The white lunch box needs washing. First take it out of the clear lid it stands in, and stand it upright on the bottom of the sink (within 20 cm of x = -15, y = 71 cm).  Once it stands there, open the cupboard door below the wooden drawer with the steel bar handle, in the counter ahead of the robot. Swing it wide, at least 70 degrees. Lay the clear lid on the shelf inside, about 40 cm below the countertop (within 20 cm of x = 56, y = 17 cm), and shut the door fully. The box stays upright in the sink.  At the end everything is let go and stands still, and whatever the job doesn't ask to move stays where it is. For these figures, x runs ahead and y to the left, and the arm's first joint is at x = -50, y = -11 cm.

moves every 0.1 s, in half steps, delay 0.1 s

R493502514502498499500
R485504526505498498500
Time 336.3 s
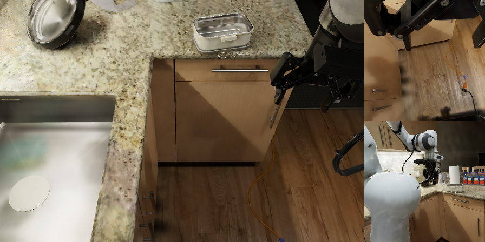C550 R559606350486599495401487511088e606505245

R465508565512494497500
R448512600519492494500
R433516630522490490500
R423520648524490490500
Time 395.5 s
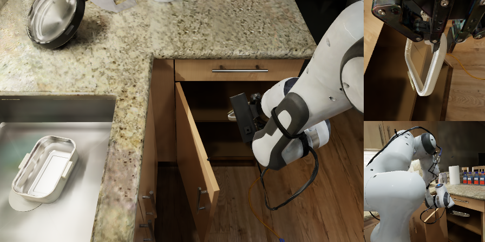C550 R561688412494586550473450582017e574547320

R479602581499490503490
R482592582498490501490
R483586582498490501490
R485578581498490501490
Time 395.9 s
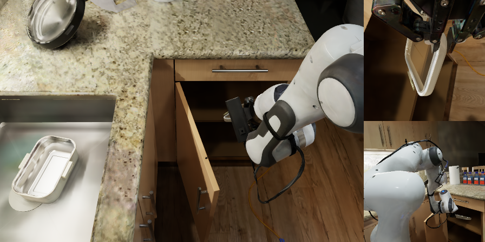C550 R560704425492586550471450582017e577565329

R484576577500490500490
R484572573500490500490
R485570570500490500490
R483568566500490500490
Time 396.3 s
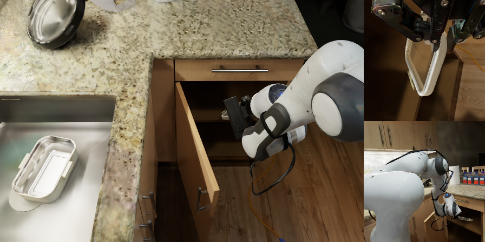C550 R560713435491586551470449581017e581578334

R484564564500490500490
R485560561500490500490
R486556558500490500490
R487552554500490500490
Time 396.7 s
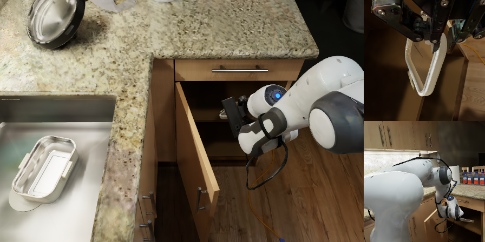C550 R559721442490586551468449580017e584590335

R488548551500492500490
R488548547500492500490
R488546542500492500490
R487546534500494500490
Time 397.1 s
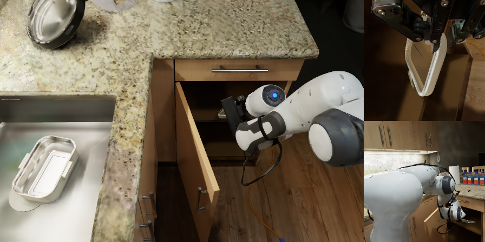C550 R559727448489586550467449579017e588602335

R489544529
R490536522
R490530517
R492522512
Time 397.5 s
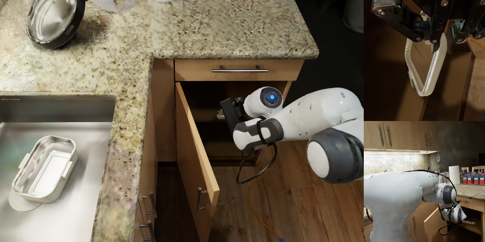C550 R559733452488585551467448579017e590614332

R493520505
R496518500
R496516495497496497490
R495516493495496498490
